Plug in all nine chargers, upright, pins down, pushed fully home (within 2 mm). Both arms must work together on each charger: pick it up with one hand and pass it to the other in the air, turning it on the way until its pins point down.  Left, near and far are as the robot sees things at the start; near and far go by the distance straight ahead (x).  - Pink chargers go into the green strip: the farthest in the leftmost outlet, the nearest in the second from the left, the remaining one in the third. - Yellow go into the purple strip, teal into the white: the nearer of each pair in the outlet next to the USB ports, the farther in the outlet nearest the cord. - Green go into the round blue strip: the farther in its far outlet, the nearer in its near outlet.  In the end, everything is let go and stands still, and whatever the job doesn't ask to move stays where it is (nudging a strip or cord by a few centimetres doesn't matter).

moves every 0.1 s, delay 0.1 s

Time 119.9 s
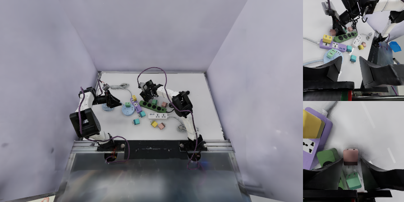C559 R489732399451582529553501585052 L444688364591525532541448425055

hold
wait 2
R500498500
L500499500
R500498500500501500460
R500498500500501500460
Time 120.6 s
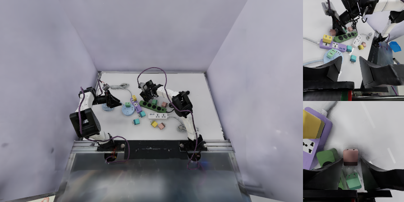C559 R489732399451582530553501585041 L444688364591525532541448425055

R500498500500500500460
R500498500500500500460
R500498500500500500460
R500491500
R500483500
R500468499501500501490
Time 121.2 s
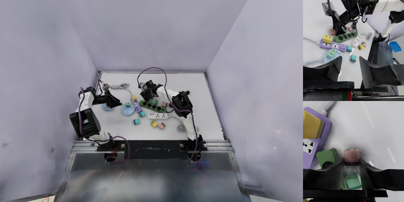C559 R489732399451582530554501584041 L444688364591525532541448425055

R499454498502501501490
R498452499503501502490
R494442493511502507490
R491435486518503511490
R490438480523504513490
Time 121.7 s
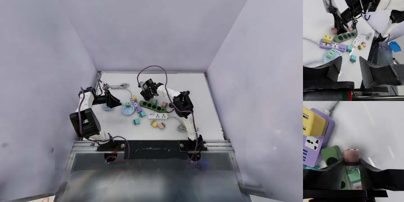C559 R491726395453582531555500583041 L444688364591525532541448425055

R485442482527505516490
R482449489529506518490 L510500505497503502500
R484456492529508518490 L521501510495507505500
R484456495529508518490 L532502517492511508500
R484452496530508519490 L537504522490513510500
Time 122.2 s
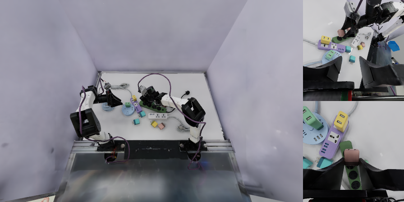C559 R488717382446567551558486580041 L449686365593528525537447423055

R486452502525507517490 L525508521490508509500
R487450501525508518490 L524514522487507510500
R489450500525508518490 L525516521486507510500
R492456498522507516490 L523513519488507510500
R492456497521507515490 L524513515488507509500
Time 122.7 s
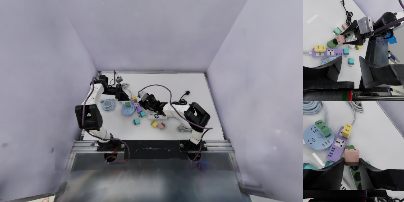C559 R485712376442547566563475573041 L462685373592538508530444423055

R492455500520506515490 L519514510487505509500
R495457500519506514490 L517513511488505508500
R496460499517505513490 L515513509489504508500
R497461501516505512490 L513513506490504507500
R498463501514504510490 L509513503491503506500
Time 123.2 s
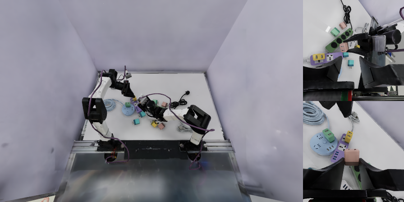C559 R482707373441532574569472567041 L470686377589545497528440425055

R499465501513504509490 L507512504492502506500
R499467501512504509490 L507513503492502505500
R500468500511503508490 L508513504492502505500
R500470500511503508490 L508512504493503505500
R500471500510503507490 L506512503493502505500
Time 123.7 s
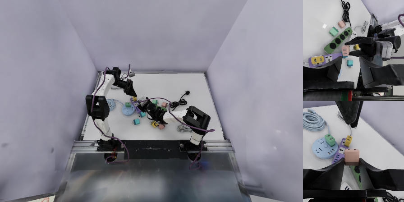C559 R482704372441524577571470563041 L473686379588547492527438427055

R500473501509502506490 L504512501494501504500
R500475502507502505490 L501513500495500504500
R501477503506502505490 L500512500496500503500
R502479503505502504490 L500512501496500503500
R501479503505501504490 L500512501496500503500
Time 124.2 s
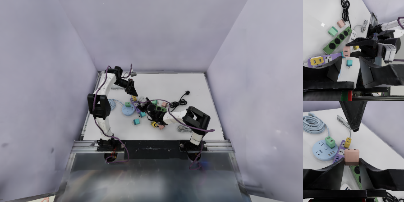C559 R481702372442520579573469561041 L474686379587548490527437428055

R501481502505501504490 L500511501497500503500
R500485501504500503490 L500508501
R500492501 L500503501
R500500500
R500504499
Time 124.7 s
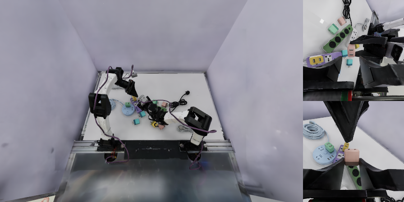C559 R481696373442513580574469559041 L474689379586551489529435430055

R500504499
R500504499
R500503500
R500503500
R500502500
R500502500
R500503500
R500502500
R500502499
R499502499
R499502499
R500502500
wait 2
R499502499
R499501499 L506503496
R500500500 L511507493
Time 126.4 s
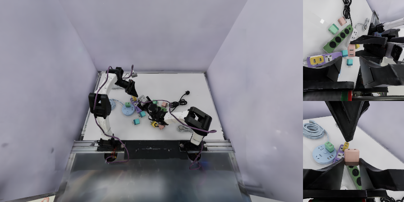C559 R482697372441514580574469560041 L474689379586551489529436429055

L514511490
L513511488
L510505490
R499498500 L505497493504498498500
R499498500 L504494494505498498500
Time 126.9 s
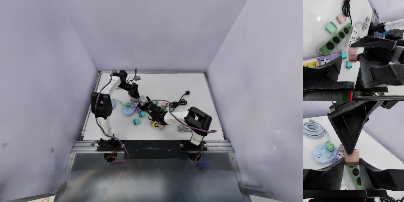C559 R482697372441515580573468560041 L479696377585551486529433432055

R500498500 L504494493504499499500
R500498500 L505496493503500499500
R500498501 L506497491
L505499490
R500498500 L503497491
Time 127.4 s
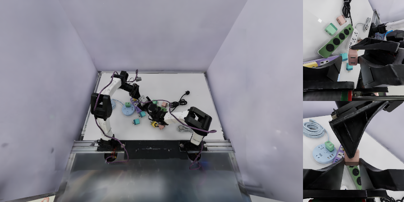C559 R482697372441515580573468560041 L481698376585550487529433431055

R499498500 L501494493
R499498500 L500491494503499499500
L499491493503499499500
L499491493
R500498500 L499491493
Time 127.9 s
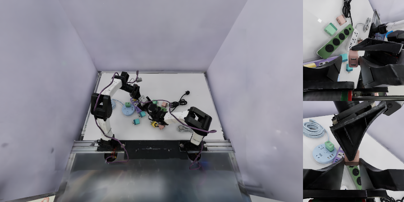C559 R482697372441515580573468560041 L482698375586550488529434431055

L499492495
L499495497
L500500498
L500503499
L500503499
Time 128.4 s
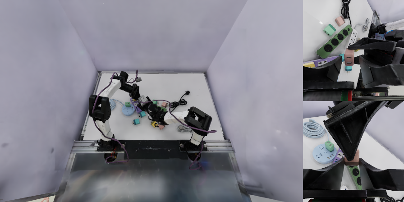C559 R482697372441515580573468560041 L481696374586550490529435430055

hold
hold
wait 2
L500500500499500500460
L500500500500500500460
L500500500500500500460
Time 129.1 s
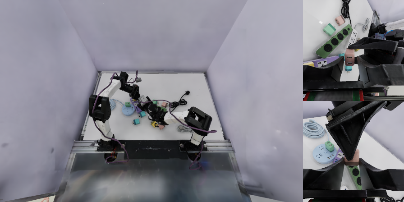C559 R482697372441515580573468560041 L481696374586550490529435429026

L500500499499500500475
L500500499499500500475
L500500499499500500475
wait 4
R500500501500501500523
R500500501500501500523
R500500501500501500522
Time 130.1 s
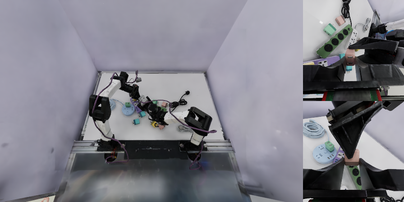C559 R482697372441515580573468560061 L481696374586550490529435430026

hold
hold
hold
hold
R503499494 L501502502503503501490
